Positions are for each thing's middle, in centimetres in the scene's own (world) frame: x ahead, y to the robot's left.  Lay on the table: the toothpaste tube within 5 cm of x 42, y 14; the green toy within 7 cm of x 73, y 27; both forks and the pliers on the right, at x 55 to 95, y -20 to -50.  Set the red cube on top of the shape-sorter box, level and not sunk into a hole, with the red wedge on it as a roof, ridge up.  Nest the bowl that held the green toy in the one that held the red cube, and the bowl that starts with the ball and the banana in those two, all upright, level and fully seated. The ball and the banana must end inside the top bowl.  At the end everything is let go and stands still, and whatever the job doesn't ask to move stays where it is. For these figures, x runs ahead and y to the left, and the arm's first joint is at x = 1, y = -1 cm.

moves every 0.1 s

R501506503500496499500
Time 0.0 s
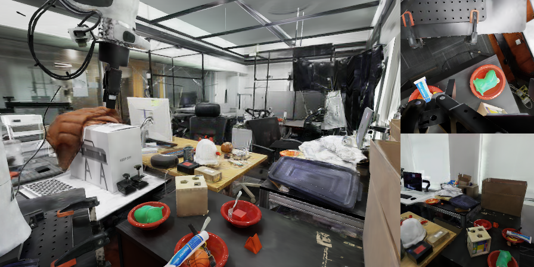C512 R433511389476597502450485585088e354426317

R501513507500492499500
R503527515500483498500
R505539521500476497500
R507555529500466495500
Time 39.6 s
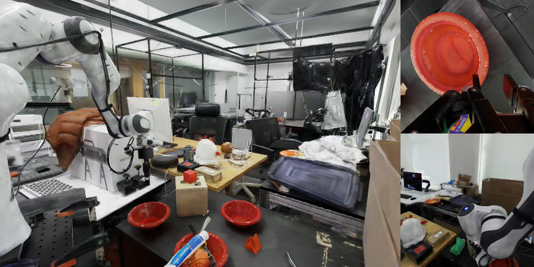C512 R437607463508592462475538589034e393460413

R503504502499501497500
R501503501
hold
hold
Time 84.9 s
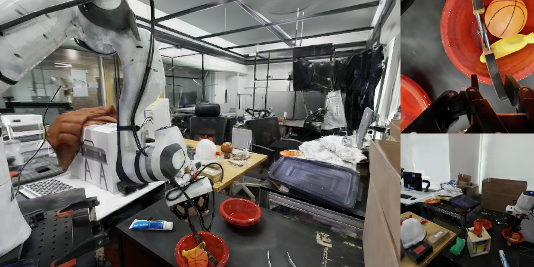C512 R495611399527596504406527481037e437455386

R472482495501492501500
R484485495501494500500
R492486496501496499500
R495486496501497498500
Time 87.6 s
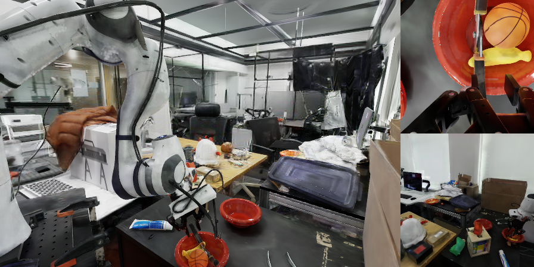C512 R494619396524597510413526457037e442462386

R512532512503499500500
R511525511
R509516509
R508509507
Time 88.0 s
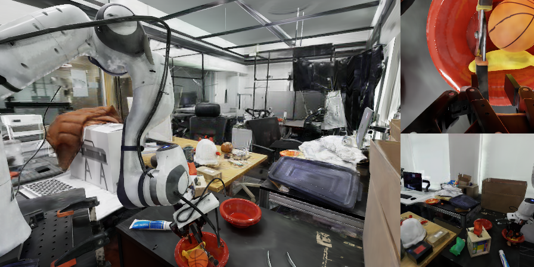C512 R495625397523597510414525456037e445469386

R506505506
R505503506
R505502506
R504502505
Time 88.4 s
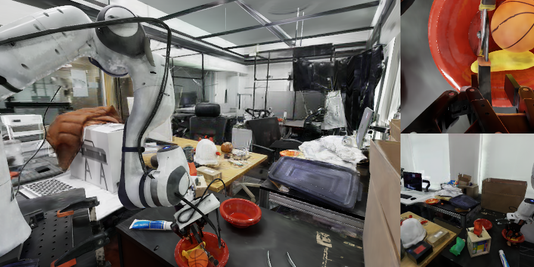C512 R496626398524597511414526456037e446470386

R503502504
R502502502
R501502501
hold
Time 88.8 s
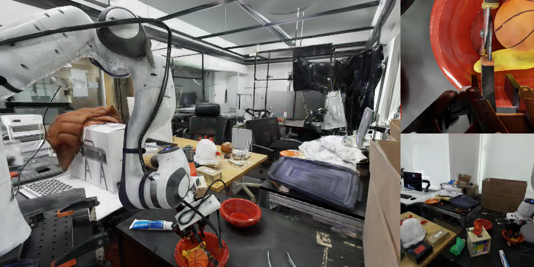C512 R497626399524596512414527457037e447470386

hold
hold
hold
hold
R500499500500500500463
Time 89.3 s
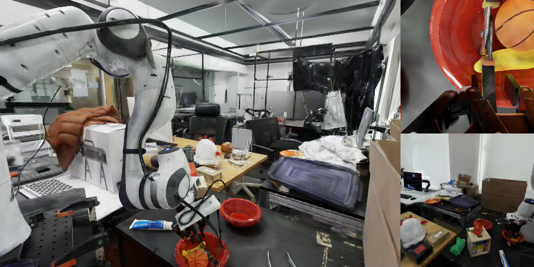C512 R497627399524596512414527457036e447471386

R500499500500500500463
R500499500500500500466
R500499500500500500476
R499499500500500500484
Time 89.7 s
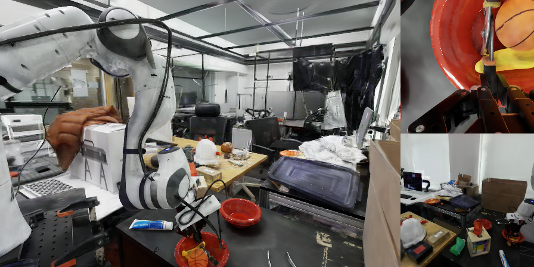C512 R497626399524596512414527457016e447471385

R499499500499500500484
R497491498499500500484
R494484497
R494471497
R493458496
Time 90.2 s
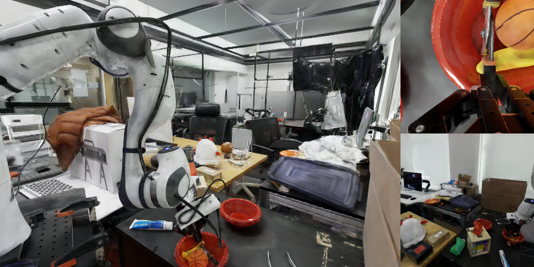C512 R497625399524596513414527458016e446469385

R494450496
R493446494499500499490
R502454492499502498490
R509463491500503496490e488467485
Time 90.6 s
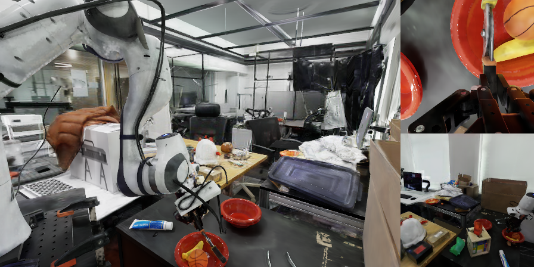C512 R498614400527595515414530459016e444460382

R527474492500504494490e496483489
R543482495501505493490
R562489499503506491490
R581493503504507489490
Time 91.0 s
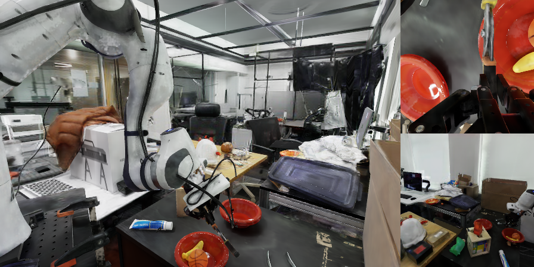C512 R511608399535592515415538464016e445459380

R594498505505507487490
R599505507505507486490
R601509509505507486490
R602511511505507486490
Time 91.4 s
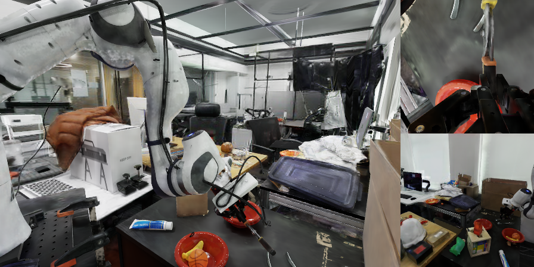C512 R539606399549586516419551473016e451468377

R599512513505507486490
R597512512504507487490
R588515512504507488490
R580518512504506489490
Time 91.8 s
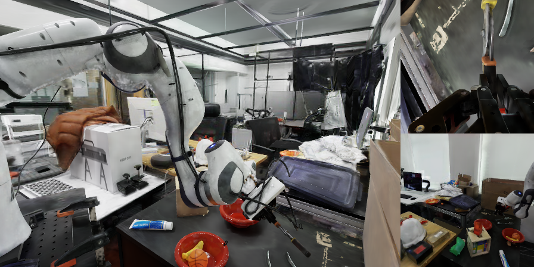C512 R564609400560578515424562479016e456484375

R567523512503505490490
R558527511503505491490
R544534511503504493490
R535538511503503494490
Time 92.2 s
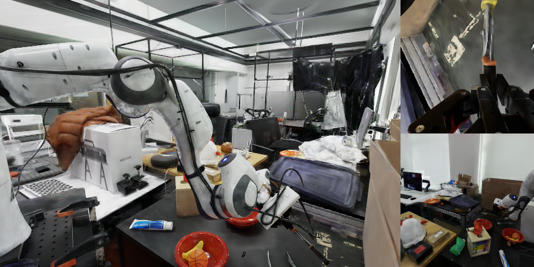C512 R578616401566574514428567483016e459501373

R525535509502502495490
R518530508502502496490
R514522508502501497490
R512516507501501497490
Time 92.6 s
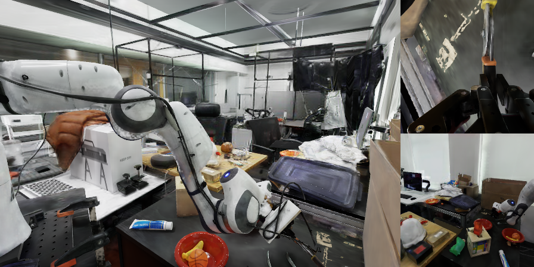C512 R581626402568572514429569485016e458515370

R511507506
R510502505
R509499504
R508497503
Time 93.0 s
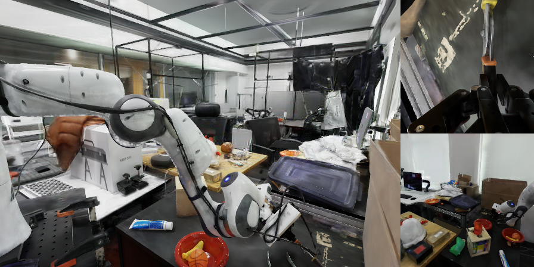C512 R582628403569571515430570485016e458519369

R507497502500501499532
R506497502500502500532
R505498501500501500532
R502500501500501500523
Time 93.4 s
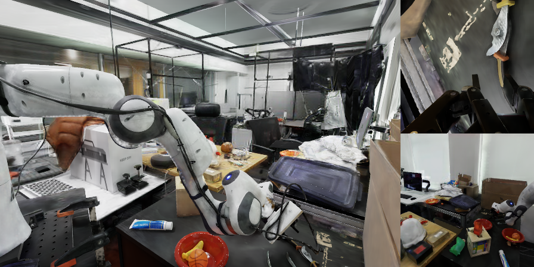C512 R584626403569571514431571486039e458520369

R499503500500500500513
R497505499
R497504500
R498502501
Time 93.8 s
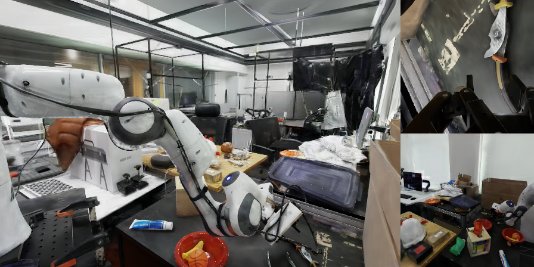C512 R583628403569571514431571486048e457521368

hold
R500498501
hold
hold
